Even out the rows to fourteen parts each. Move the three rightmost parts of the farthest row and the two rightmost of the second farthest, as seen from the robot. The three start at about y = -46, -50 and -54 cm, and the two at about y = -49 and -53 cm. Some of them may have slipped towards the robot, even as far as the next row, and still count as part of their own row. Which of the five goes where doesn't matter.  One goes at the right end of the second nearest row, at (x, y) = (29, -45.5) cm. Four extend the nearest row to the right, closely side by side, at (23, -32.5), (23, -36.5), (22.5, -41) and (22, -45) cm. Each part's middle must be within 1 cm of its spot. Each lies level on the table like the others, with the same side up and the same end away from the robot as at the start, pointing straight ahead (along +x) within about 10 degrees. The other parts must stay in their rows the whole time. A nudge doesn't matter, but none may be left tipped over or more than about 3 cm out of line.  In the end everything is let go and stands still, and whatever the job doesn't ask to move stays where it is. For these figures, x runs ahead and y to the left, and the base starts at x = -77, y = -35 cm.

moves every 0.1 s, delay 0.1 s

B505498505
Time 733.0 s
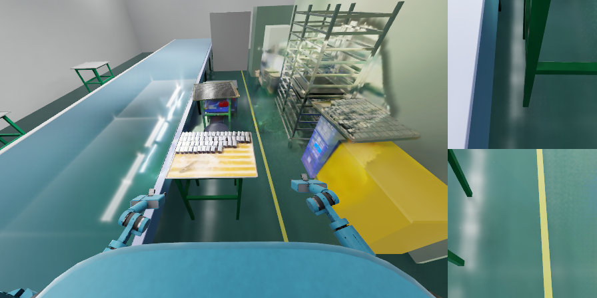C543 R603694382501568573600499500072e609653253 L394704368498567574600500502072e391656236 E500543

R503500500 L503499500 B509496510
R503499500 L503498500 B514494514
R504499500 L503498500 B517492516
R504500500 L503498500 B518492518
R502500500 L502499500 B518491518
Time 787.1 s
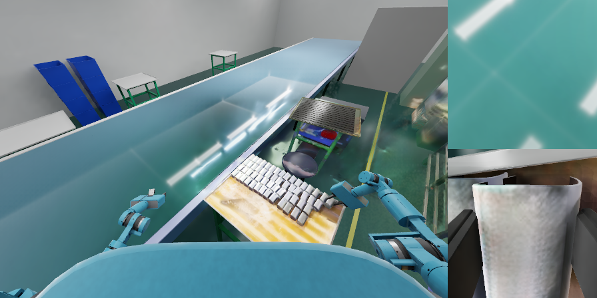C543 R655721364479595524562532428036e642634278 L394705371499567574600500501072e390657240 E500543

R500500500500500500494
R500499500500500500495
R500499500500500500495
R502494499500500500507
R504488499
R504473499
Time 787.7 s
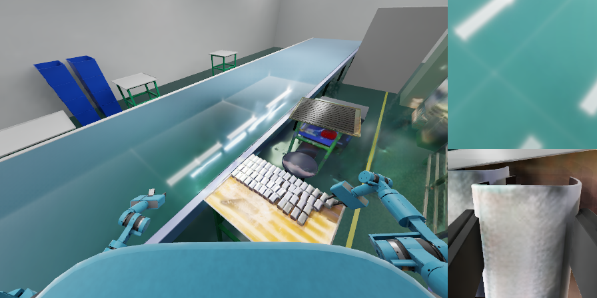C543 R655719364479595524562532428036e643634276 L394705371499567574600500501072e390657240 E500543

R502459499
R490456495
R478456490
R487477492
R497496498
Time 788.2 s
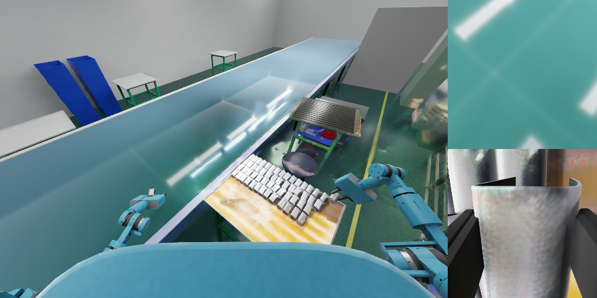C543 R650699361479595524562532428036e646635270 L394705371499567574600500501072e390657240 E500543

R500499500
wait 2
R496502496e499502496
R485508487499498499500e496508487
R471515475499496498500e492515475
R459519464499495499500e488520464
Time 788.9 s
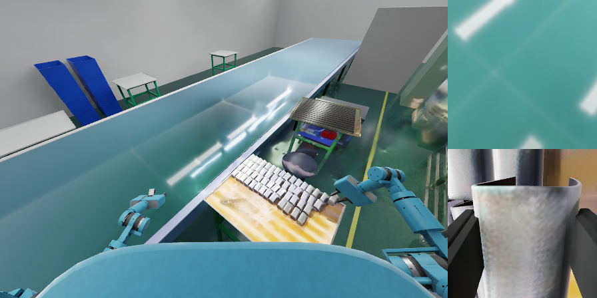C543 R644702355480595523564530430036e645638263 L394705371499567574600500502072e390657240 E500543

R452519456499495500500e487520457
R449515453500495500500e487518454
R452510454500496501500e487514456
R462505462500497502500e490509465
R477502476e494505478
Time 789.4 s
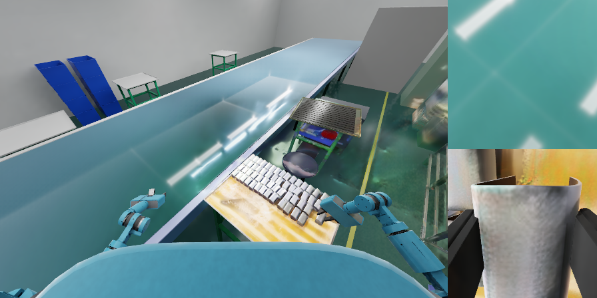C543 R619709333477595522569531435036e639646244 L394705371499567574600500501072e390657240 E500543

R491501490e497501492
R498500498
hold
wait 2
R497501501
R494504502
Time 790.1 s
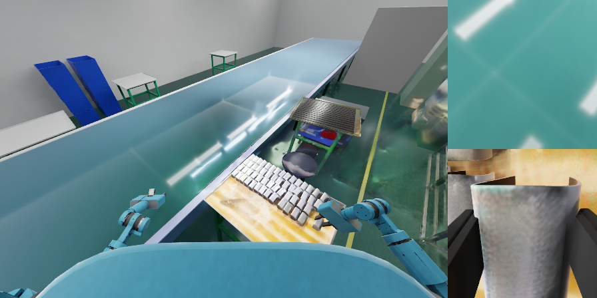C543 R617709330477595521570531435036e637647240 L394705371499567574600500501072e390657240 E500543

R492504502
R492504501500500501500
R492504501
R492504501
R495506502
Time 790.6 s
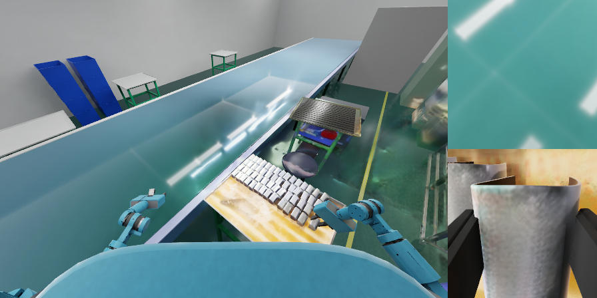C543 R612712331476595521569532435036e635648241 L394705371499567574600500501072e390657240 E500543

R497507502
R498506502
R498506502
R498504501
R499503500
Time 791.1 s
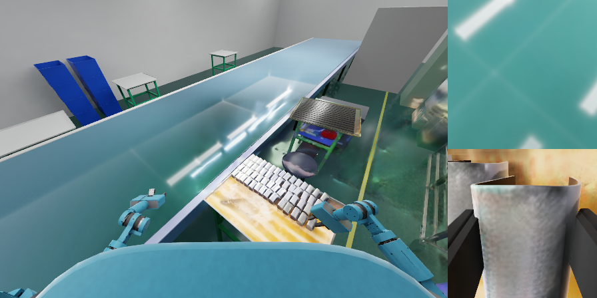C543 R611715332476595521569532435036e633649241 L394705371499567574600500501072e390657240 E500543

R500504500
R500504500
R500503500
R500503500
R500503500
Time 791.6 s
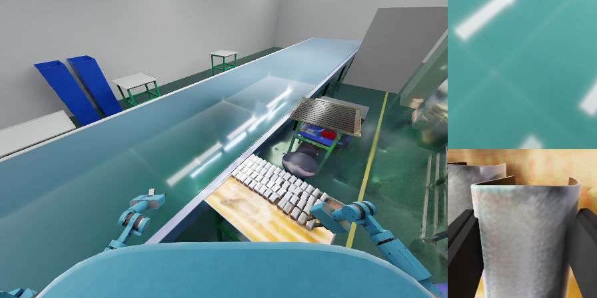C543 R611717332476595521569532435036e633649241 L394705371499567574600500501072e390657240 E500543

R500503500
R500502500
R500502500
R500502500
R500502500
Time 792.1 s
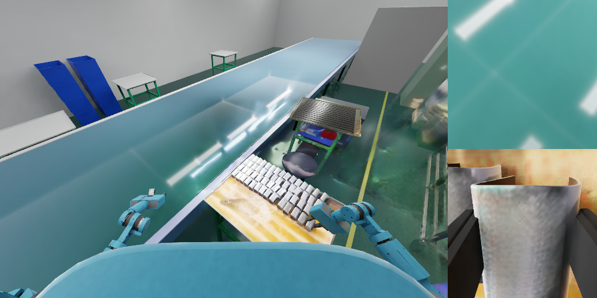C543 R611719332476595521569532435036e633649241 L394705371499567574600500501072e390657240 E500543

R500502500
R500502500
R500501500
R500501500
R500502500
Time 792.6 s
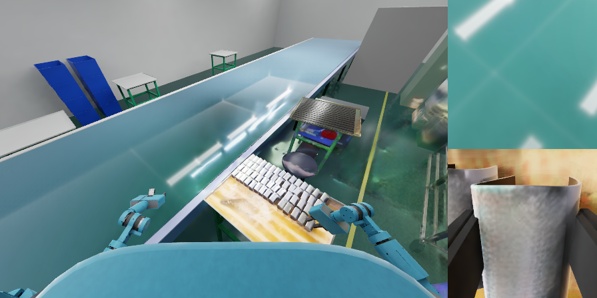C543 R611720332476595521569532435036e632650241 L394705371499567574600500501072e390657240 E500543

R500502500
R500502500
hold
hold
hold
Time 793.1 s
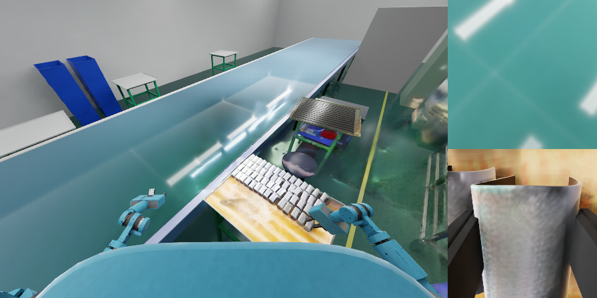C543 R611721332476595522569532435036e632650241 L394705371499567574600500501072e390657240 E500543

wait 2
R501496499499500500514
R502493499499500500513
R502487500500500500505
R502481501
R504474503
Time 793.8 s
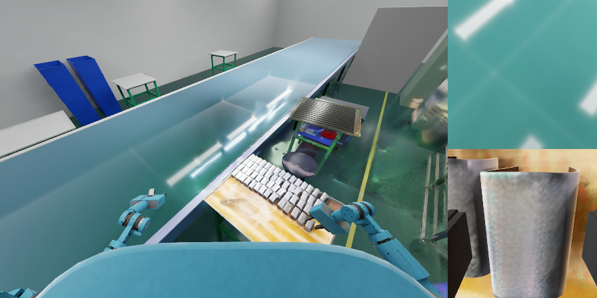C543 R611716332476595520569531435049e634649242 L394705371499567574600500501072e390657240 E500543

R507469504
R509468505
R510468504
R507481503
R502495502
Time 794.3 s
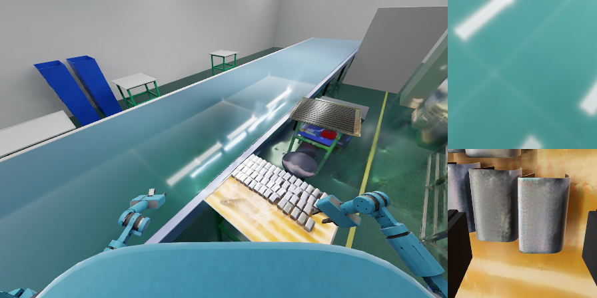C543 R615701334476595521569532435049e638647245 L394705371499567574600500502072e390657240 E500543

hold
hold
R502500502e500499501
R507503509e501498507
R513507519e501497515
R518509526500501499500e501495522
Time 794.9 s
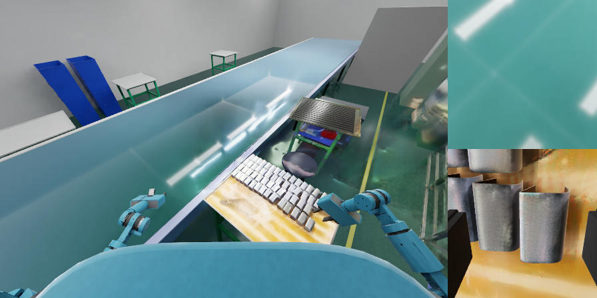C543 R618704337476595520569531435049e638646250 L394705371499567574600500501072e390657240 E500543

R523509531e502493527
R527510535500502499500e502491532
R530509537500503499500e502489534
R531507536500502500500e502486535
R531505534500503500500e502485535
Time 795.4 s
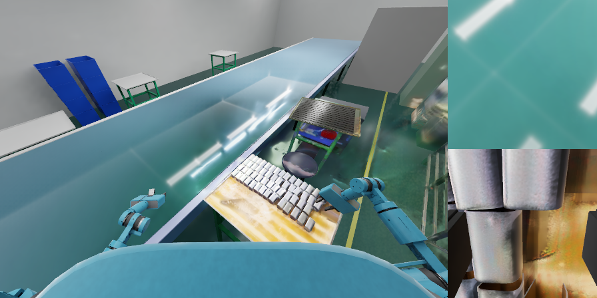C543 R633710355478595521568530433049e639641265 L394705371499567574600500501072e390657240 E500543

R530503532501503500500e502484533
R527501528501503501500e502483530
R523500522e502484527
R519499517500502500500e501486522
R514498513e501489516
